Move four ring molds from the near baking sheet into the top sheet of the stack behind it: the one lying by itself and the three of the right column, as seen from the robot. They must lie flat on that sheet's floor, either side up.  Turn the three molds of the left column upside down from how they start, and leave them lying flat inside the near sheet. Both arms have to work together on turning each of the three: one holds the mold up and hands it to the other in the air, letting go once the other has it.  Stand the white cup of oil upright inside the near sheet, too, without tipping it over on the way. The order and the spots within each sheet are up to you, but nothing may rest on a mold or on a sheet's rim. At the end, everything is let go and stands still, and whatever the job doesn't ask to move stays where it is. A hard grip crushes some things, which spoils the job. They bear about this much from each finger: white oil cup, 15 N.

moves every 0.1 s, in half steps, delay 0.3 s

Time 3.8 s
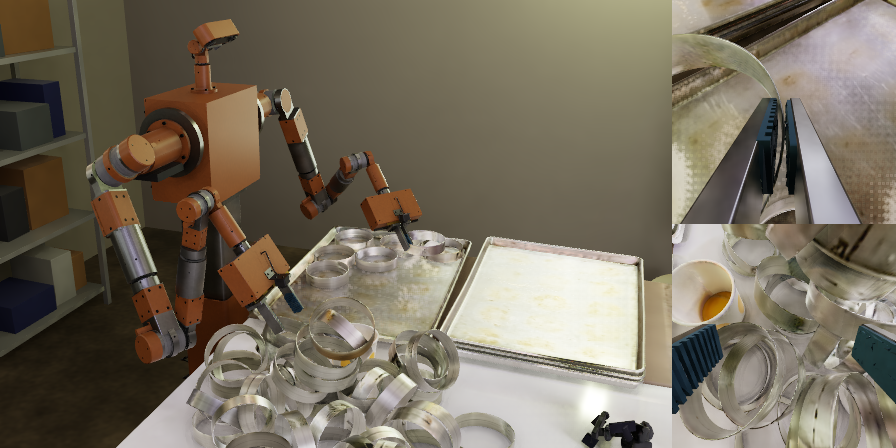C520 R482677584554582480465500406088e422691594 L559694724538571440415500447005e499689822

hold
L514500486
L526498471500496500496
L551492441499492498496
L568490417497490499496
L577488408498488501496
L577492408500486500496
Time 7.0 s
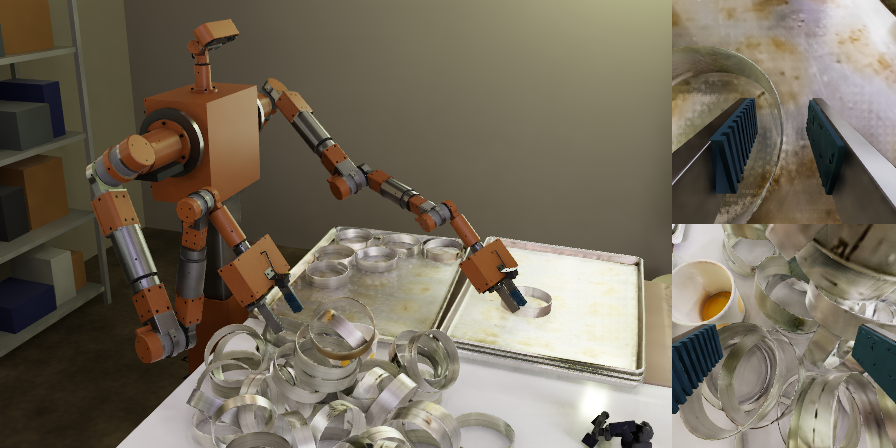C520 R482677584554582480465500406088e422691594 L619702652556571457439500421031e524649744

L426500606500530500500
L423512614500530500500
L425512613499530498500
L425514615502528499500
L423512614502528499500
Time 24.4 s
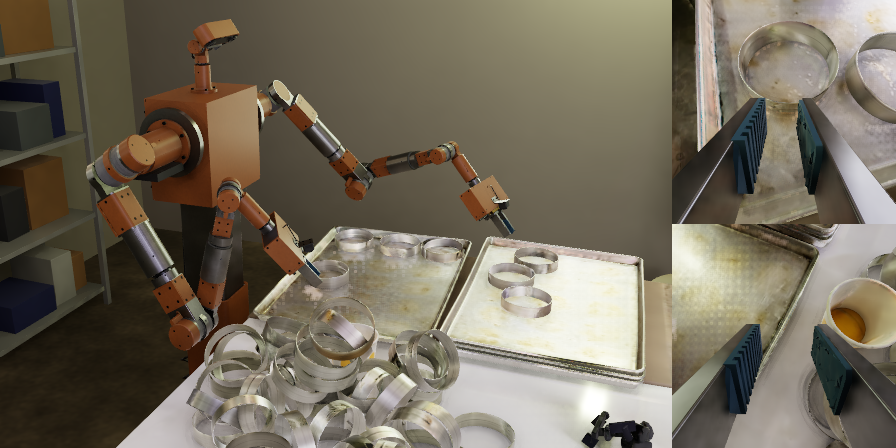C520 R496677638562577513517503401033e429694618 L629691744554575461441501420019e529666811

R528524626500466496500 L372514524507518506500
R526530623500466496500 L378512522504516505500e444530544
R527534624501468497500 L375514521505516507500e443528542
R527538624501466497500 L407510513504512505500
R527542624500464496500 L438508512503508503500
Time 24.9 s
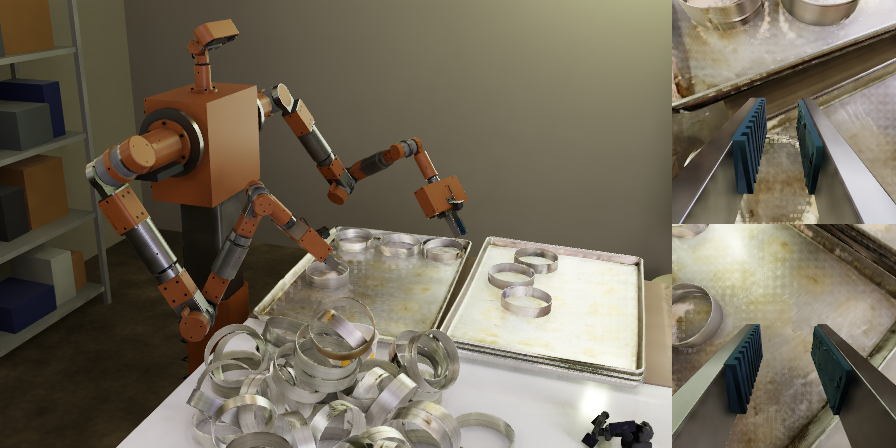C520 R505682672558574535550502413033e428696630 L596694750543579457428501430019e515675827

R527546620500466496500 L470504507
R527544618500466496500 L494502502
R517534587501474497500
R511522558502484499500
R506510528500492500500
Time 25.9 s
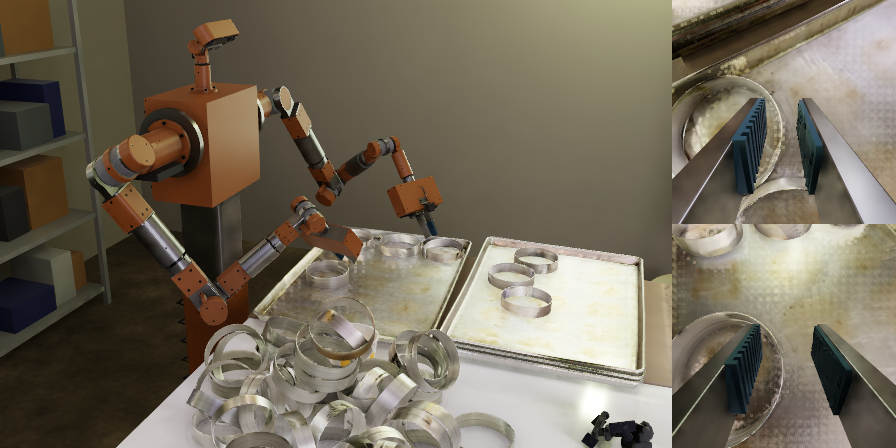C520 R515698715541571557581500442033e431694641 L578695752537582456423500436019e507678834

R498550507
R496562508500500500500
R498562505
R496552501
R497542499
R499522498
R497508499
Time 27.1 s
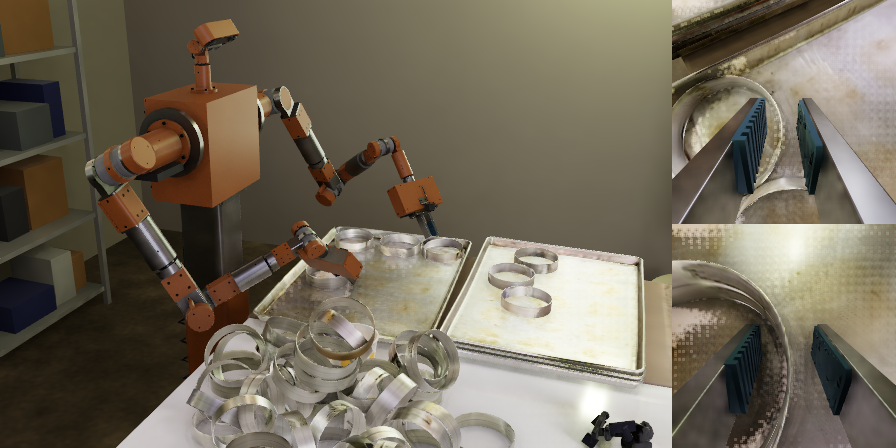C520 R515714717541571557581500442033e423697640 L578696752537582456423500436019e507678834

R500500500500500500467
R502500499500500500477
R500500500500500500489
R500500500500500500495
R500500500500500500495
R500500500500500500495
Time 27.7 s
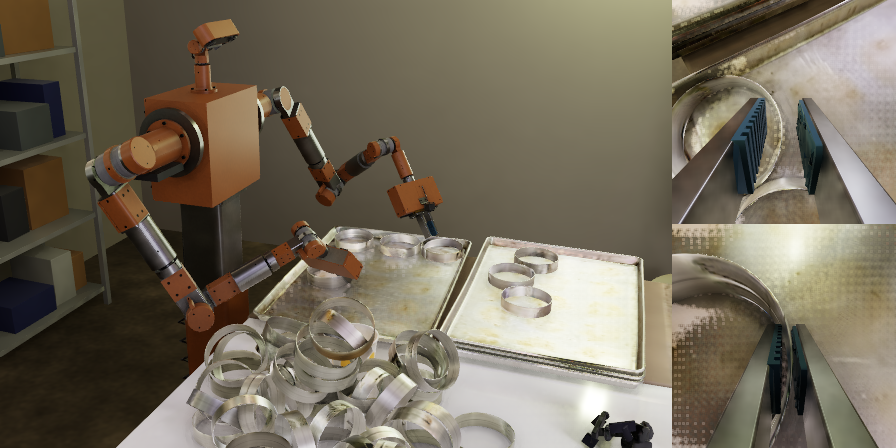C520 R515714717541571557581499442006e424697640 L578696752537582456423500436019e507678834

R500482500
R500464500
R508432497
R512408493
R518422491
R519452489
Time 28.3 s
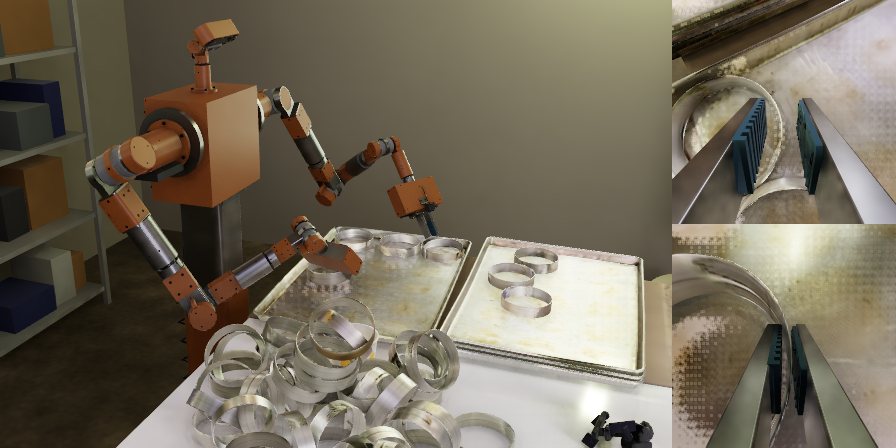C520 R515709716541572557582500442006e426696640 L578696752537582456423500436019e507678834

R512478491
R505492496
hold
hold
R514500486500506500495
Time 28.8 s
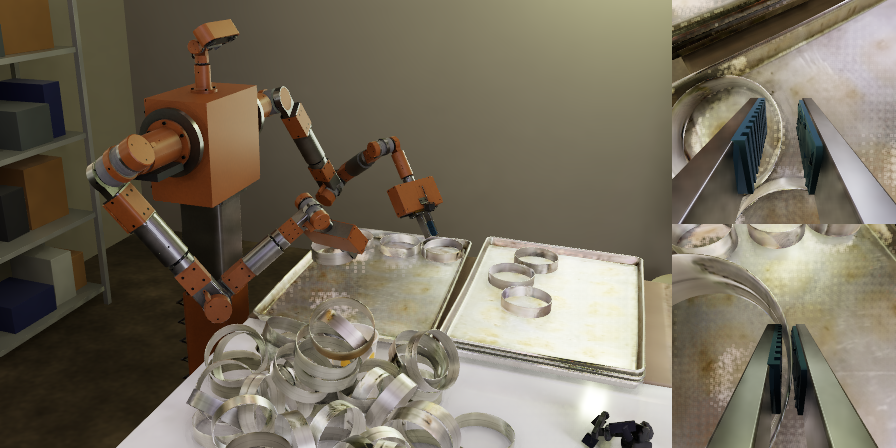C520 R518695714542571557581499442006e435692641 L578696752537582456423500436019e507678834

R528498471500510500495
R553496442500520500495
R576494418500528500495
R586494409500530500495
R585494407500532500495
R585492407499532498495
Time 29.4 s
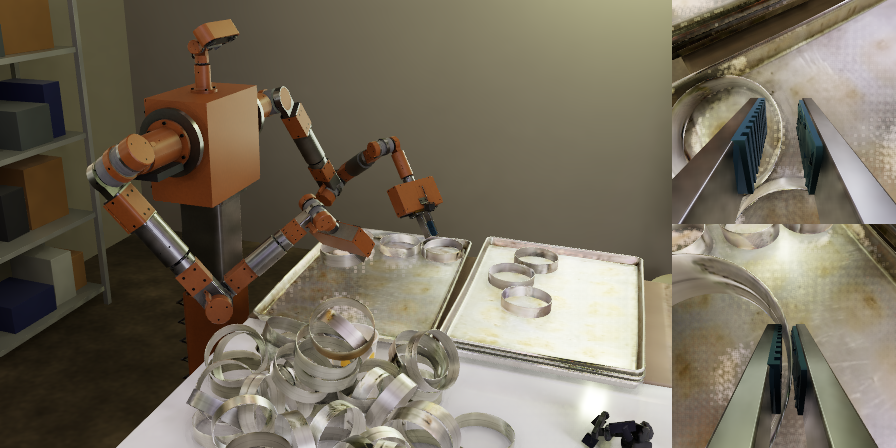C520 R526694705548571552575499433006e437691639 L578696752537582456423500436019e507678834

R586492409499530498495
R586492409500530500495
R585492407500532500495
R587490406502532499495
R586492409502530499495
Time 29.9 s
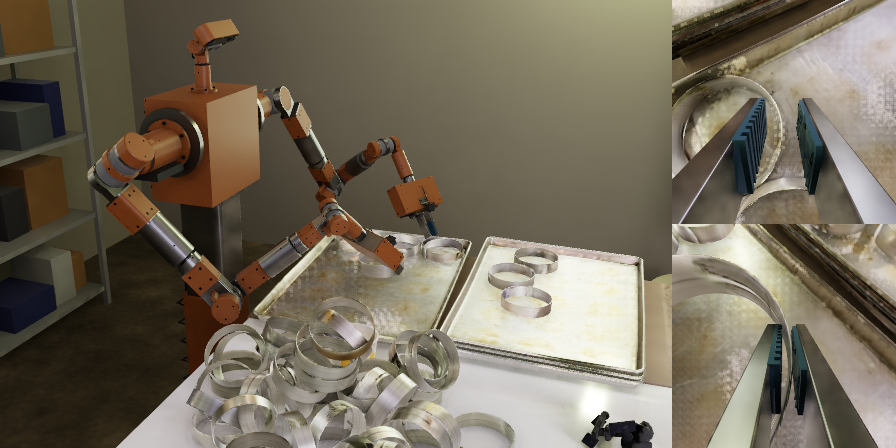C520 R549693681561570536552499415006e444687634 L578696752537582456423500436019e507678834

R585492407500532500495
R585492407500532500495
R586490409500530500495
R586490409500530500495
R586490409500534500495
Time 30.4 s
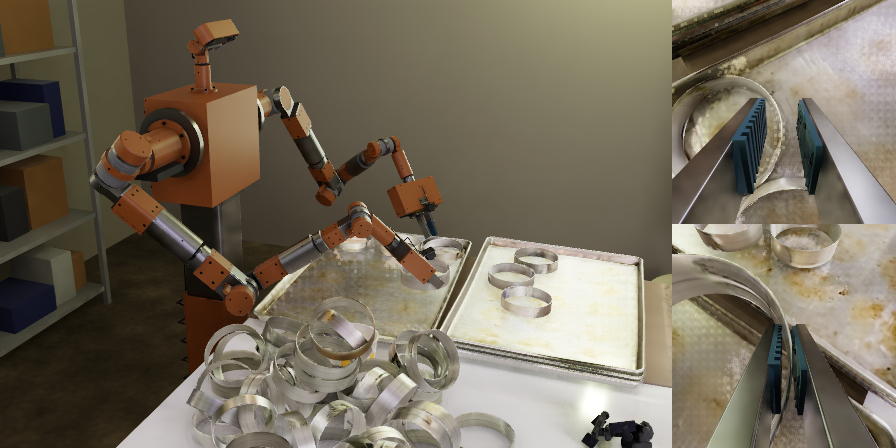C520 R572691656569570517524499403006e455679630 L578696752537582456423500436019e507678834

R583490407500536500495
R579510415500530500495
R574532424500524500495
R543558454500514500495
R516570481
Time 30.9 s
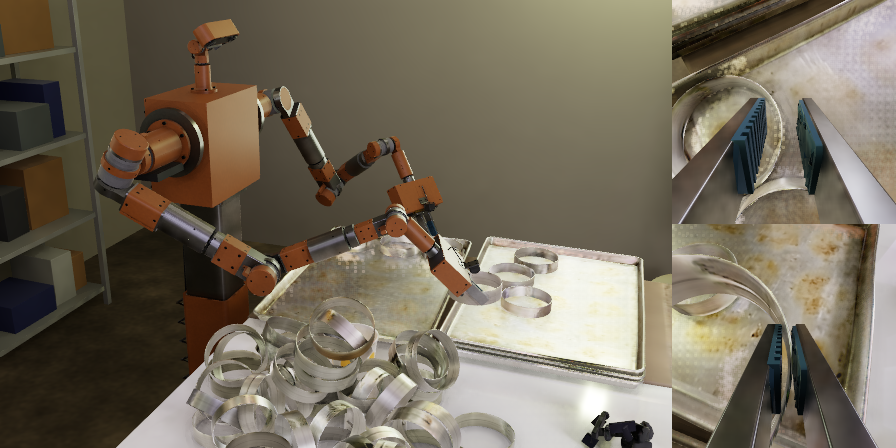C520 R595690630571570495493500400006e468666626 L578696752537582456423500436019e507678834

R502560495
R497542499
R498518501
hold
hold
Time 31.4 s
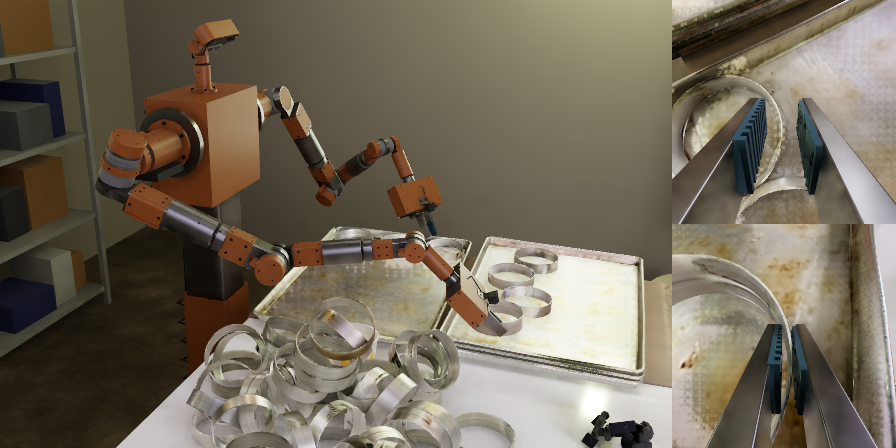C520 R603705622570571489485500401006e472660624 L578696752537582456423500436019e507678834

hold
hold
R500496500500500500515 L502524499500500500513
R500494500500500500515 L506550498500500500513
R502468499500500500510 L502562499500500500506
R499444498 L502562499
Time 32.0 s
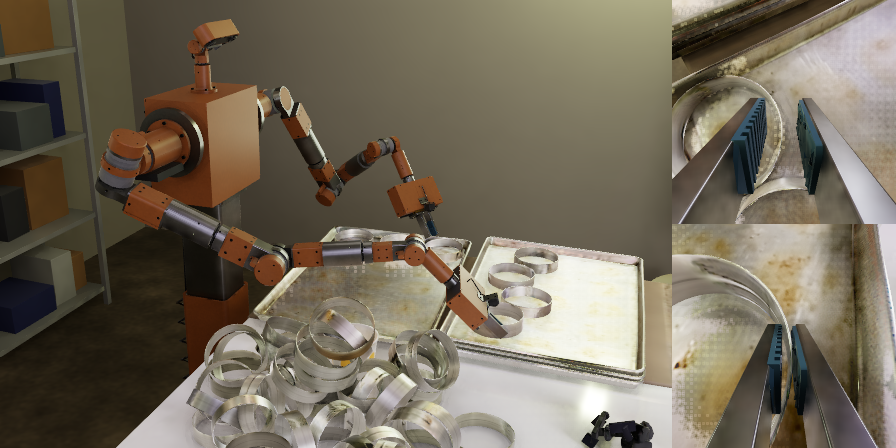C520 R603706622570570489485500401008e472660624 L578696752537581456423500436023e506679834

R502434499 L498554501
R502440499 L497542499
R502466499 L497522499
R502490499 L498506501
hold
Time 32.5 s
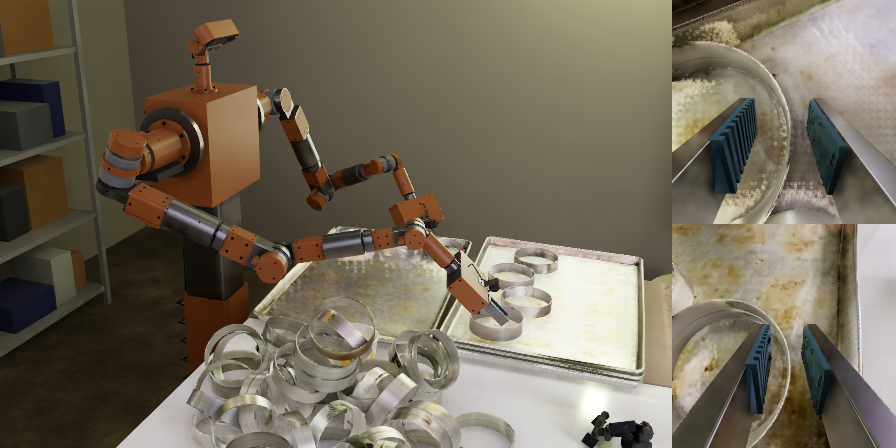C520 R602696622570571489484500401020e473658624 L579710752538581456423501436032e500683834

hold
L500500500500500500468
L500500500500500500468
L500500500500500500477
L500500500500500500489
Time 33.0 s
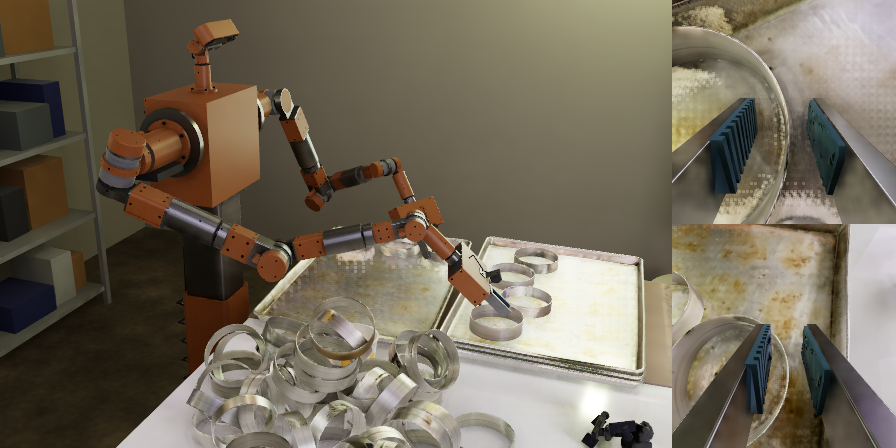C520 R603691622571570489484500401020e474657624 L579712752537582456423500436027e499683834

hold
hold
hold
L500482500
L500464500
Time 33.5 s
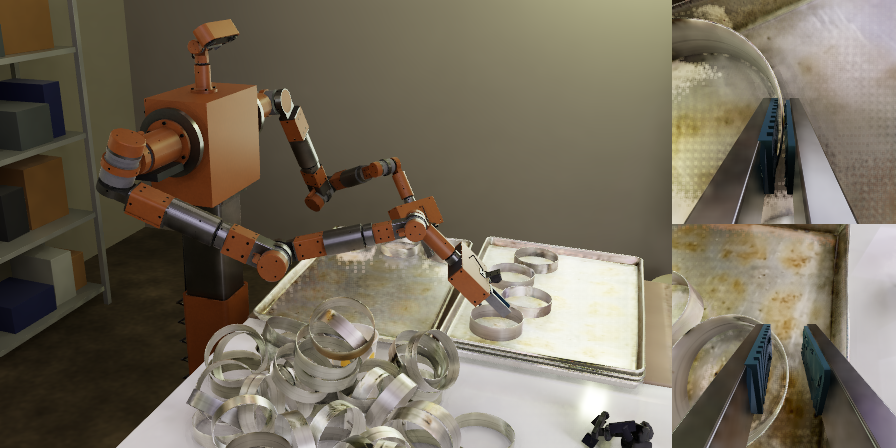C520 R603691622571570489484500401020e474657624 L579711752537581455423500436004e500683834

L502432493
L500406487
L499422481
L500452477
L499480485
L500492494
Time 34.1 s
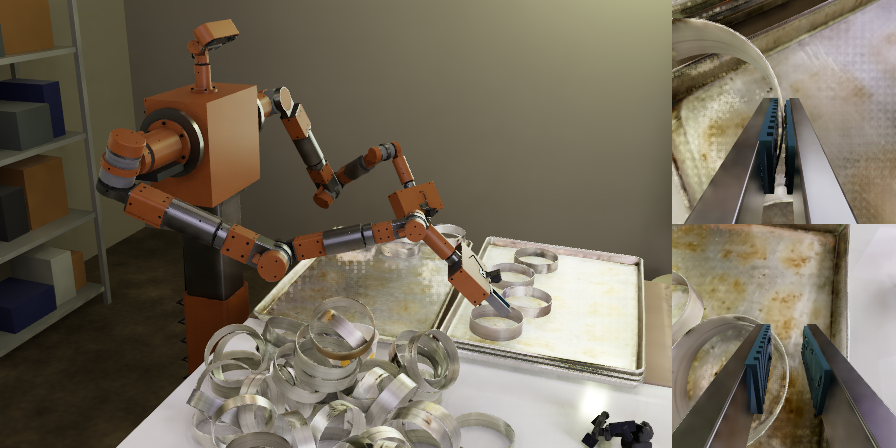C520 R603691622571570489484500401020e474657624 L578697751538582456423501436004e506680832

hold
hold
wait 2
R494486513500494496512 L499486492492500507497
R487472524501488491512 L499472485482502515497
R474448546500480483505 L502446470467504527497
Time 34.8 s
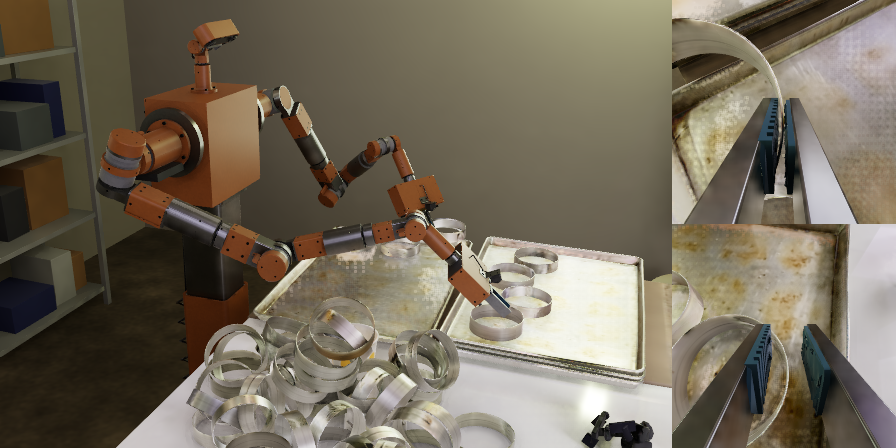C520 R603691622571570489484500401020e473658624 L578694748537582456423500436004e510678830

R464426564502472476500 L499424458456506536497
R461420574504468475500 L505412456450506538497
R461418572501468474500 L502412454449506540497
R459414573501468474500e467536510 L502410452449506540497
R459418573501468474500e474526510 L502414454451506540497
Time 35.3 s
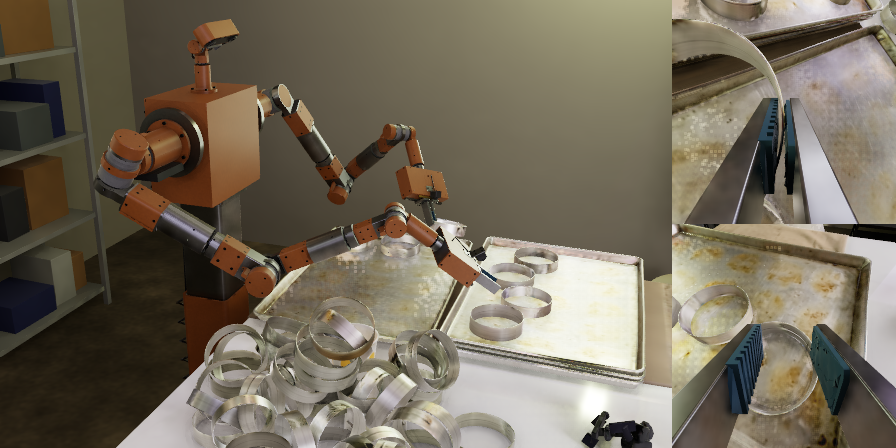C520 R597679634581559504503502400032e466667625 L576681740516572433425465444004e515675828

R459416575503468473500 L502412452449506542497
R459416575503468473500 L502412452449506542497
R459416573501468474500 L500412453449506540497
R459416573501468474500 L500414453449506540497
R462418571502466471500 L500418453451508541497
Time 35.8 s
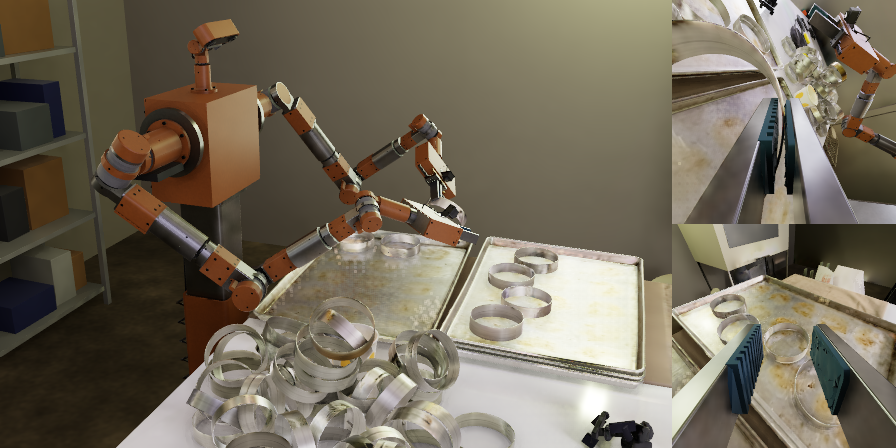C520 R586655655587538531534499406032e459675626 L576658727489534406446419477004e520674817

R464420571503462469500 L499414451449508542497
R477434570502466471500 L498414454449506542497
R490446572502470476500 L499416456449508542497
R505472560500480483500 L498438467464506528497
R520494542500488489500 L498460477477504519497
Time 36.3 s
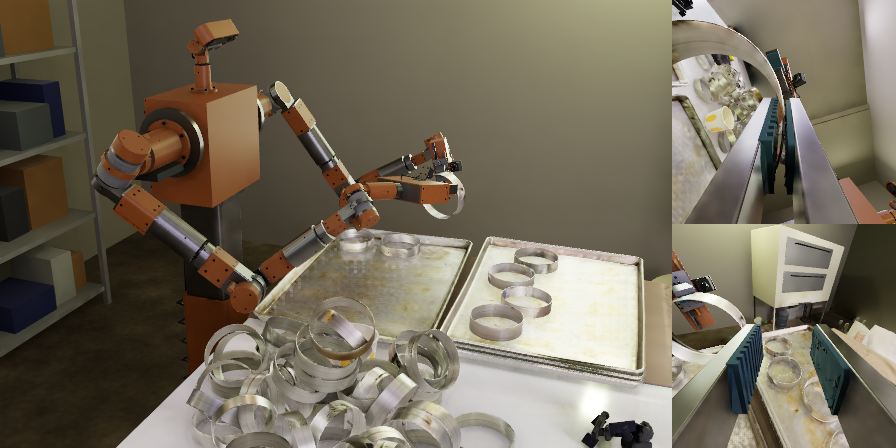C520 R576633675579513560561487422032e459675624 L576634715481481404482404523004e519677799

R513502523500492496500 L498480490488502509497
R503498508 L499496496
R500500500
hold
hold
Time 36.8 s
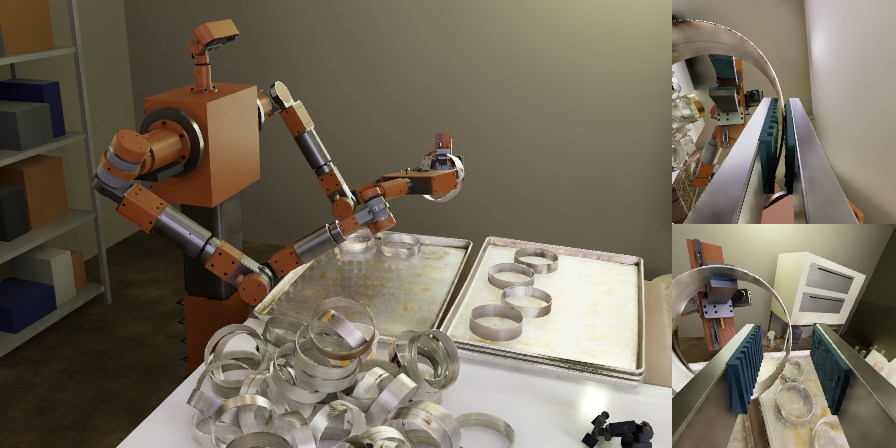C520 R578629686571505571570480432032e463672627 L575622708483454413501411546004e515680785

R513502506
R526506512
R532512522503502501500
R536516529
R527514526
R520508518
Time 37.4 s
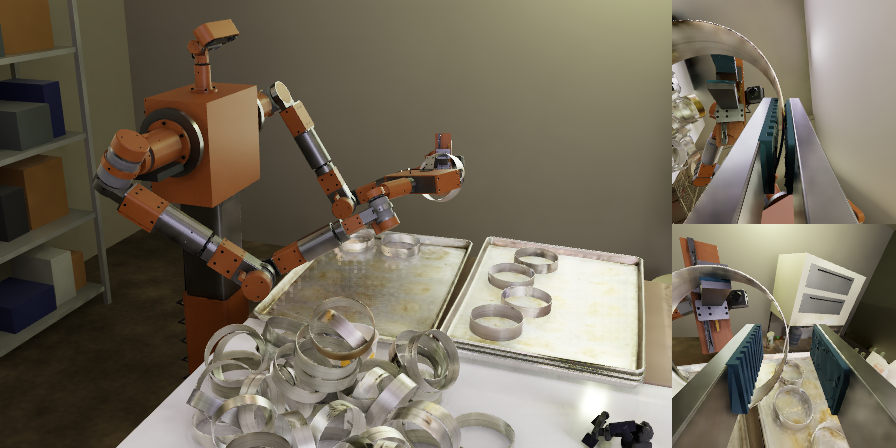C520 R581629688571504571570480431032e464670628 L575622708483454413501411546004e515680785

R510504509
R501500504
hold
hold
R500500500500500500468
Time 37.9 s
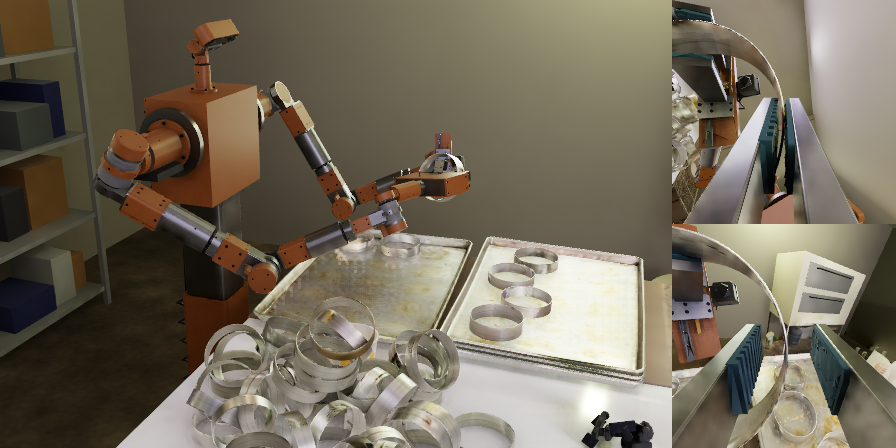C520 R586632693571504570570481431032e466668632 L575622708483454413501411546004e515680785

R500500500500500500468
R500502500500500500478
R500500500500500500490
hold
hold
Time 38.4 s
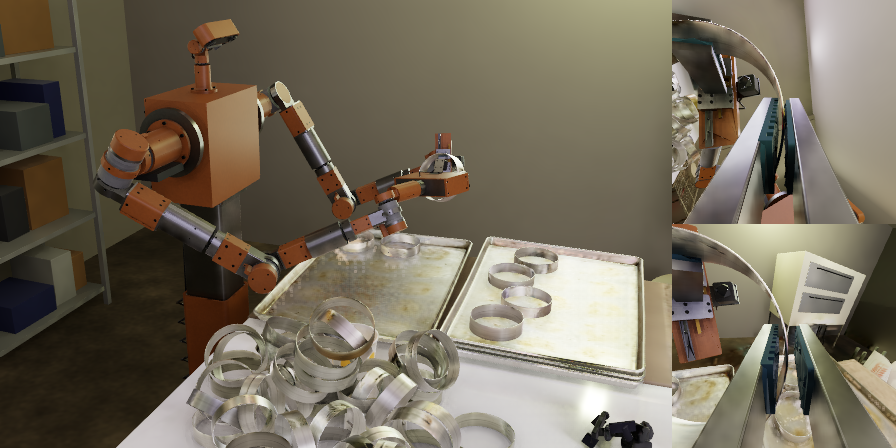C520 R586632693571504570570480431007e466668632 L576622708483454413501411546004e515680785

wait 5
L500500500500500500529
L503500501500500500529
R497498497 L503502503501500502521
R495498493 L506502504501500502509
R473512480 L525518527
R453526464 L541532549
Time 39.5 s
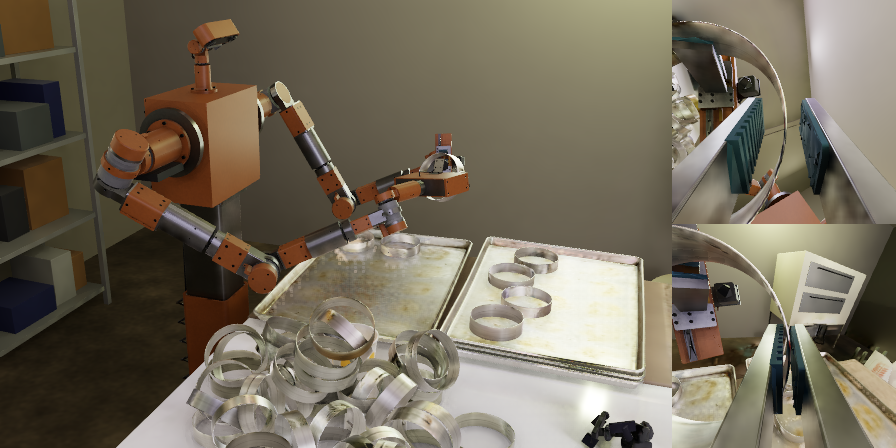C520 R586632693571504570570481431004e466668632 L576622708484454413501411546027e515680786

R460552468487508524497 L529546555509502484500
R473566478474518546497 L509556554518506468500
R470578481469520550497 L499560556526508456500
R464600483470520552497e516484509 L495564555533508450500
R463610482471520553497e517482522 L493568562534508447500
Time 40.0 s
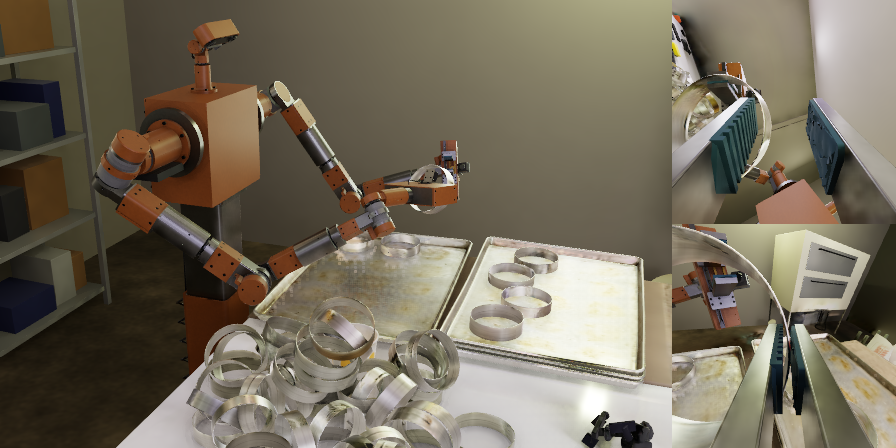C520 R578641687572518567569486429004e462673628 L581631718478459411495410543031e521675792

R461608487471520553497 L490576566533510445500
R463606486470520552497 L489578568533510445500
R463608486471518553497 L489580568534510447500
R468594488471518553497 L489580568534510447500
R473580491471520553497e540430558 L486580567533510445500
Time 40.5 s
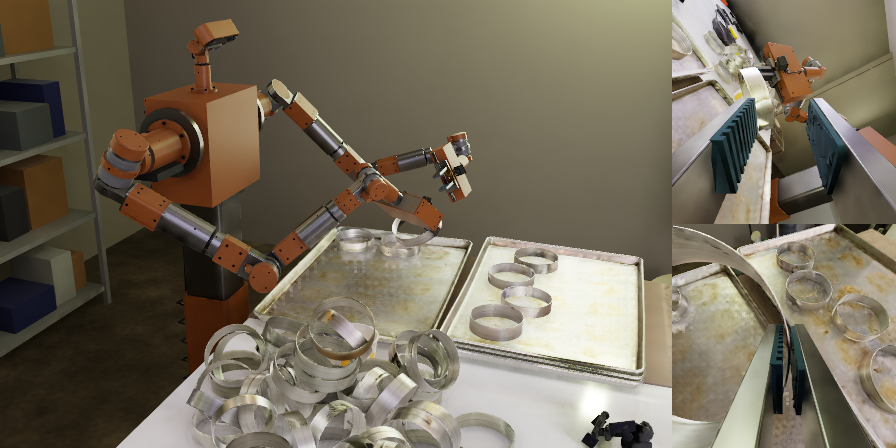C520 R568669682560569540558497419004e467667630 L578650734461502408453414518031e531664808

R479584495481512535497e512472549 L485582568533510445500
R477596502491504516497 L485584569534510447500
R484600497496502508497 L487584569534510447500
R491592499 L487582569534510447500
R495564498 L485582568534510447500
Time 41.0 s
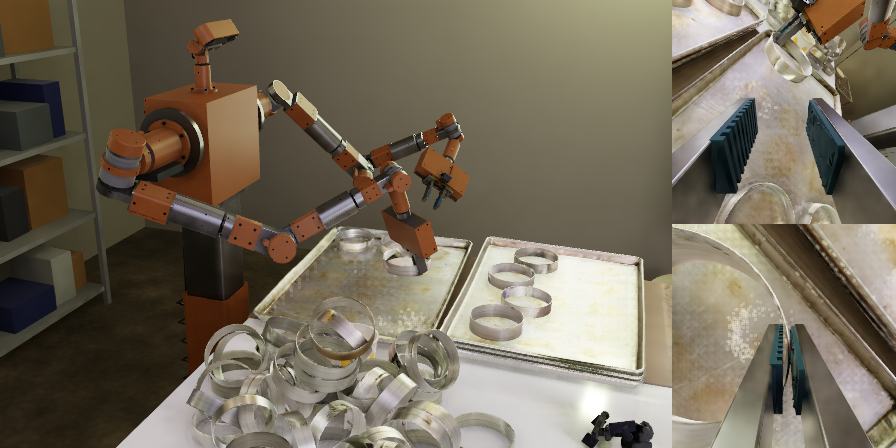C520 R561695679530594515546500411004e473657639 L575672752466550420416447502031e528663822

R496542500 L484580566532508448500e431540549
R500520500 L486560550525506463500e442534534
R500504500 L488540532515504477500
L495520515507502489500
L496508506
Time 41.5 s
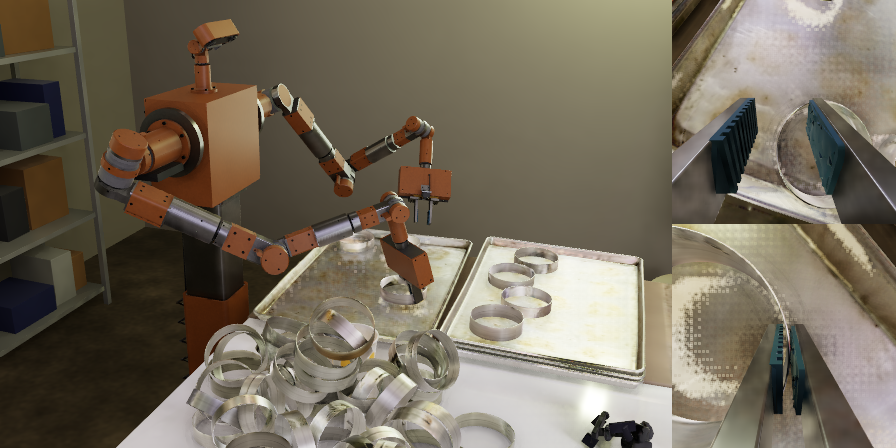C520 R559712678527595514544500410004e469663640 L572693769493581442400492501031e515671835

hold
hold
hold
R500498500500500500529 L507524502
R500494500500500500529 L512550504
R499468498500500500521 L508560504
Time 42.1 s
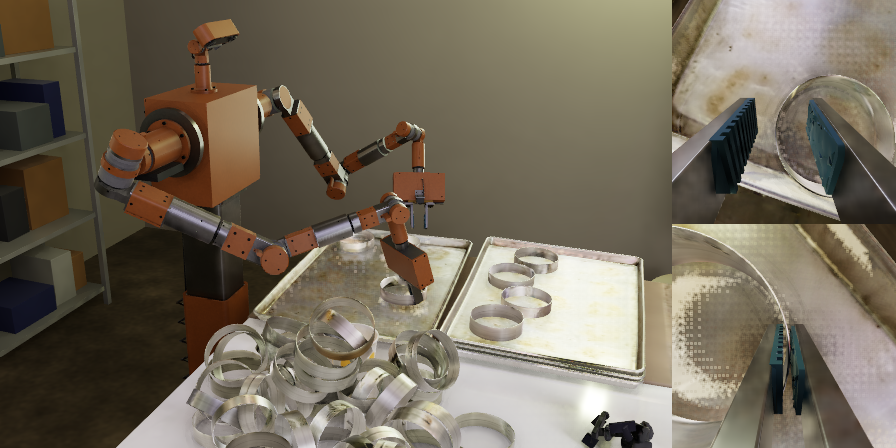C520 R560713678527595514545500410004e469663640 L570697771499584446400500502031e509674838

R500444500500500500509 L505558502503500501500
R503438501 L503548501
R502440499 L500540500
R502464499 L498522501
R503490501e499498509 L498506501
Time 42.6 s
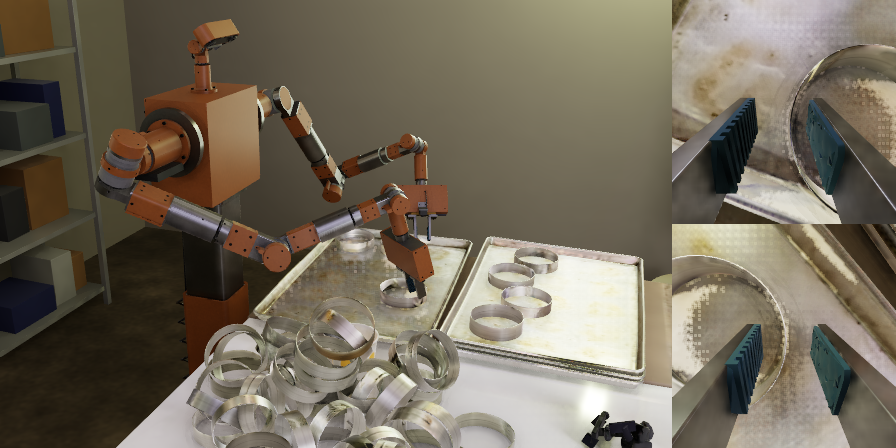C520 R559705678527595513545500411032e471661640 L574708772500585447400501502031e507676837

Re495504510
hold
hold
hold
L500500500500500500468
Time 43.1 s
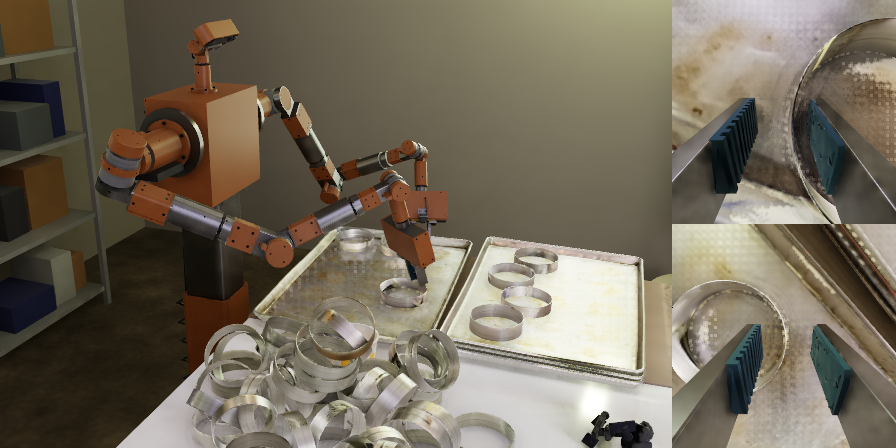C520 R560698678528595514545500411032e472658641 L573712773499585447400500501031e506677837

L500500500500500500468
L500500500500500500478
L500500500500500500490
hold
hold
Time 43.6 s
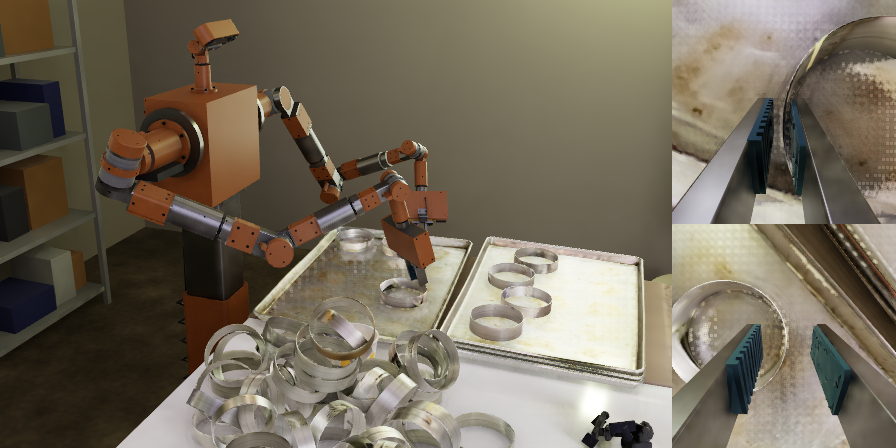C520 R560698678528595514545500411032e472658641 L573712773499585447400500501007e506677837

hold
L500482500
L500466500
L502434493
L504408488
L508426482
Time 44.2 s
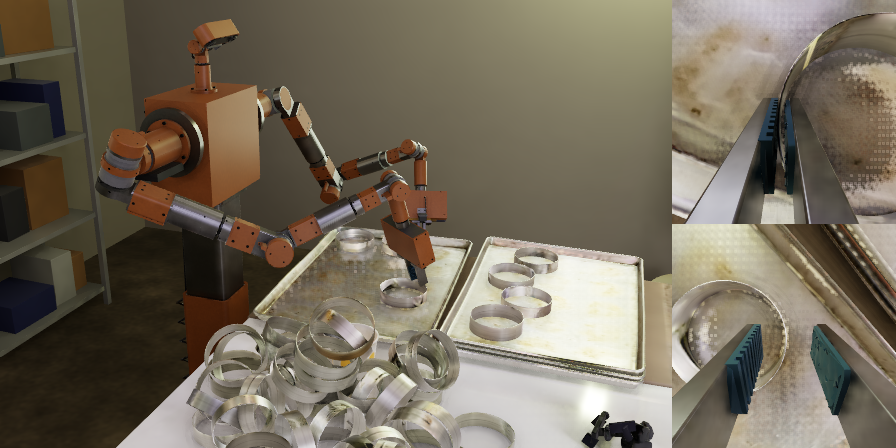C520 R560698678528595514545500411032e472658641 L573711773499585448400500502004e507677837

L507454478
L503478486
L500494496
hold
hold
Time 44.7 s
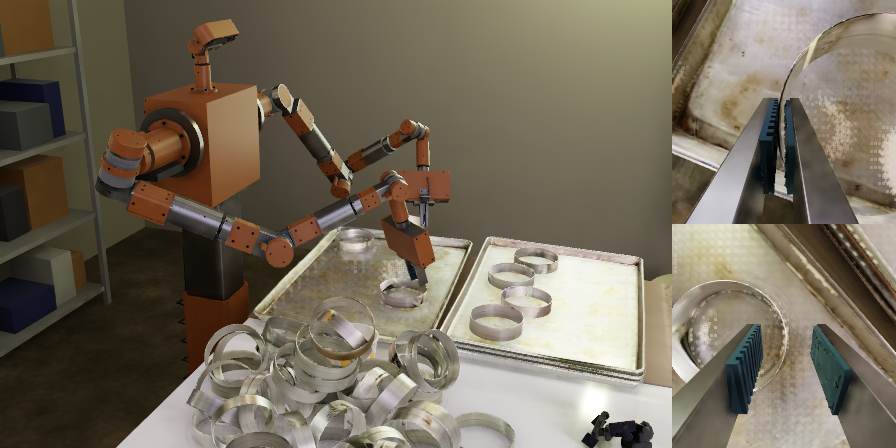C520 R560698678528595514545500411032e472659641 L574695769499585448400500501004e514672836

hold
R503478501505496492500 L499492485495498510497
R505456502508494482500 L496484472491496521497
R509418501517488466500 L494466444485490540497
R511388502524484455500 L492454422478484555497
R513378500527484452500 L495446412475484558497
R511374502527482452500 L491448414475484560497
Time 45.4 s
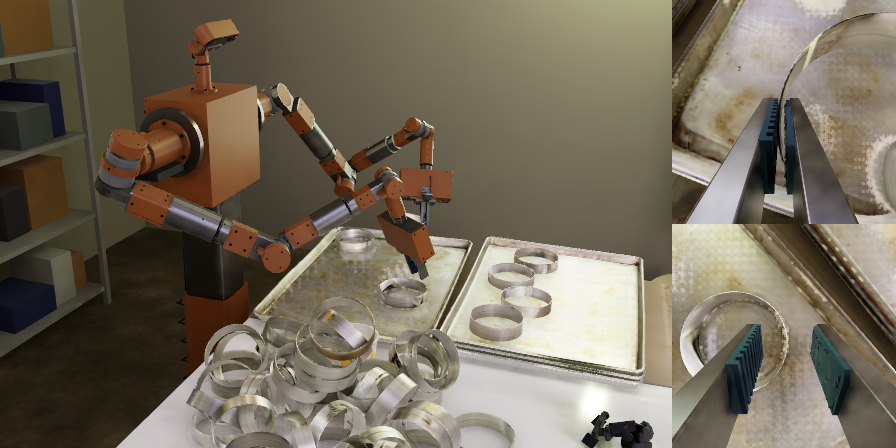C520 R560691679537591520549500413032e470662639 L573692764490582443401487499004e517670831

R513374500527482452500e475528495 L493446411475484560497
R513374501526482450500e477524500 L491448412475484560497
R510382505528482449500 L491446414475484560497
R510386503528482449500 L491448414474484561497
R517406506528484454500 L491448414474484561497
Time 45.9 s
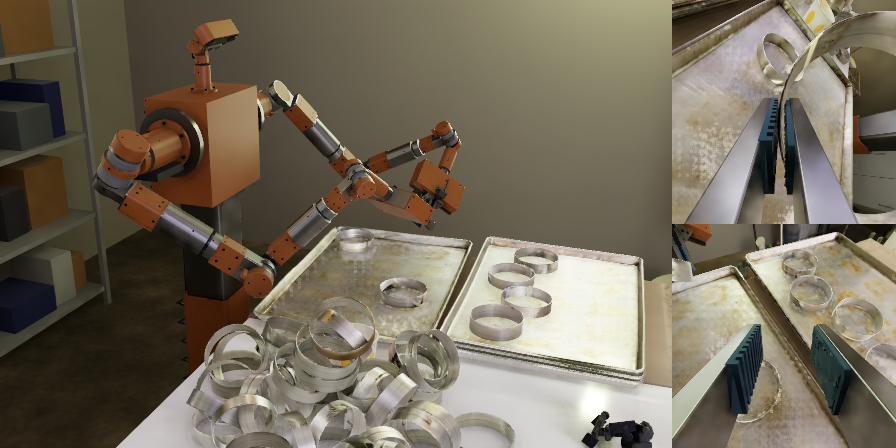C520 R564657681566558548562494422032e463671634 L570679742462552424424435493004e527667814

R525422514525484457500 L491450414475484560497
R530460523518488468500 L492452415475486560497
R535486530513492478500 L490452416476486562497
R520500518505496492500 L490452416476484562497
R504500505 L489454419475484560497
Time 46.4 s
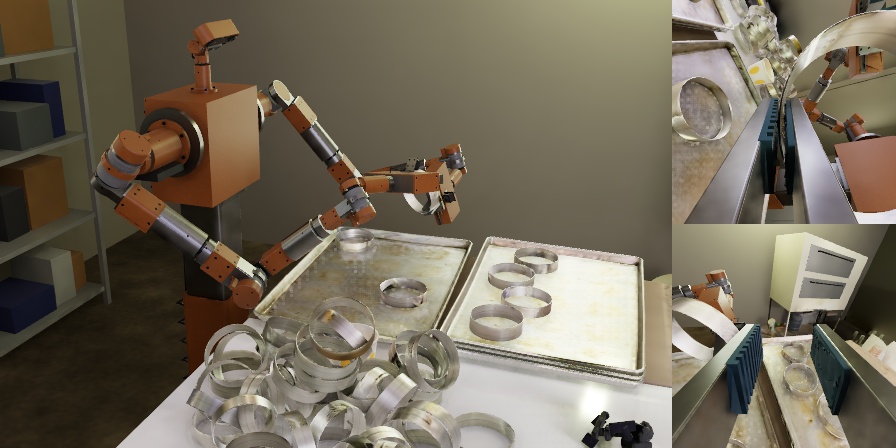C520 R569630684572511568569481430032e458675635 L568664719457508410472404505004e524672798

L490466440482490543497
L491478459487494528497
L497490480495496515497e474512471
L498496494
hold
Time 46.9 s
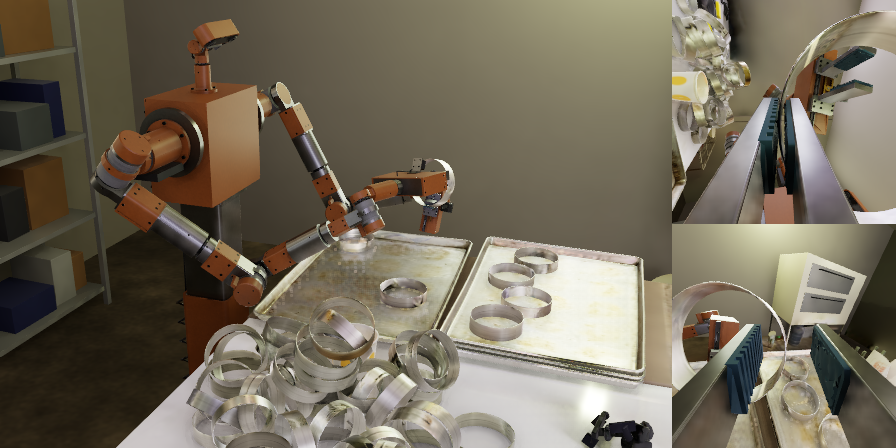C520 R572630687570504571570480432032e458675637 L567653699474472407520405523004e510683783

hold
hold
R514506503
R527512505
R538518516
R545520528
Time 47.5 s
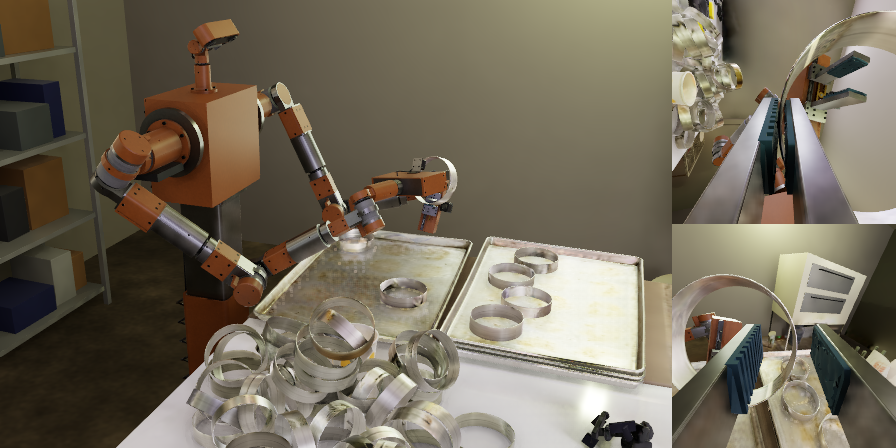C520 R573629687571504571570480431032e459675638 L566652698477470408523406525004e508684780

R533514526
R520508520
R510504509
R503502503
hold
